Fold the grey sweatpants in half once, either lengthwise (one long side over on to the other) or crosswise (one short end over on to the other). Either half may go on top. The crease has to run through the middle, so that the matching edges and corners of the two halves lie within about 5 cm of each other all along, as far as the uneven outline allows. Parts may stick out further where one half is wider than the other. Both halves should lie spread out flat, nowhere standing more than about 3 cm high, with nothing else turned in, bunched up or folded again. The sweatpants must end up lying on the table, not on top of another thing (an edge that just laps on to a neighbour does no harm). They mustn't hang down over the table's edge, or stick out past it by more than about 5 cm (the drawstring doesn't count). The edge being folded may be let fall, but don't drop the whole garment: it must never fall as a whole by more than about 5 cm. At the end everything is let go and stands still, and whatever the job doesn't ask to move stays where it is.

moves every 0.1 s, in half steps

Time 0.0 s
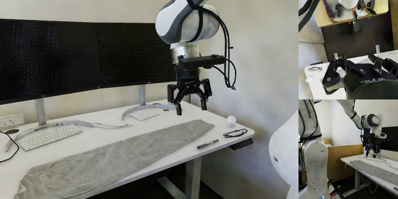C517 R538565419514597480406507468088e574457330

R510506526502498502460
R521510554506496503460
R530516581507494505460
R537518600509492506462
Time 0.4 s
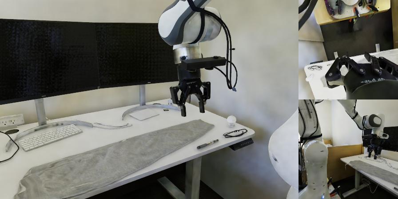C517 R540566424511598482406505467061e574457332

R540518607509492506472
R540518609509490504482
R537518610509490504492
R536518608509490504500
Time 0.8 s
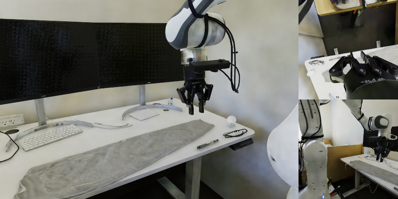C517 R545569438508599487406503465038e572458340

R536518608511490504500
R536518608511490504500
R534518608509490504500
R534520608509490506500
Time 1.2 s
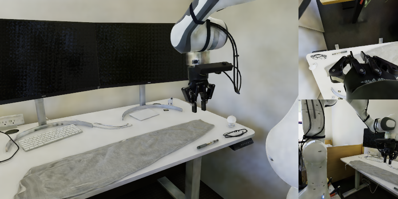C517 R551572451507599492408503462038e570460348

R531520609509490506500
R530522607509490508500
R530524607509490508500
R527524608508490510500
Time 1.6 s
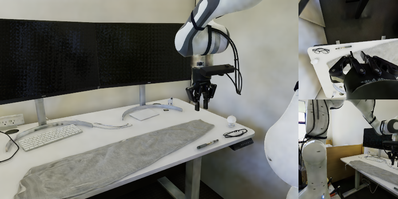C517 R556575464505600497409503458038e569463357

R527524608510492510500
R527524608510492510500
R529526611511492508500
R529526609511490508500
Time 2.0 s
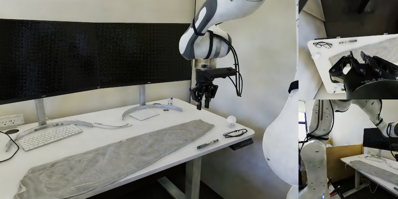C517 R561579477501600501410502456038e569468366

R529528611511490508500
R529528611511490508500
R529528609510492510500
R527530610510492510500
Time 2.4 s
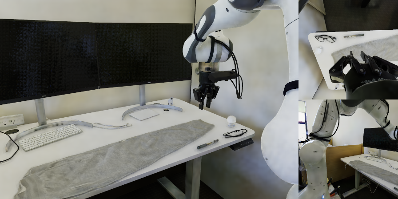C517 R566583490498600506412501453038e569474375

R527532612510490510500
R525532612511490508500
R525534612513490508500
R525536612512490510500
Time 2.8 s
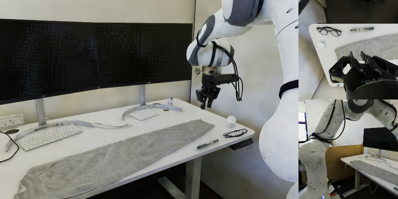C517 R571587501496600509413501450038e571481383

R523536610512490510500
R525538612512492510500
R527540612512492510500
R525540612512490510500
